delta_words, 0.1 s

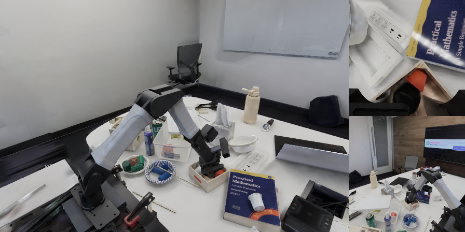R 142 634 690, 53 83 14, -7 20 -98, 70. Camera 663, -2 44 90, 100 4 0

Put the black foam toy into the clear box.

R right 6 up 3 away 2 tipright 1 close 1
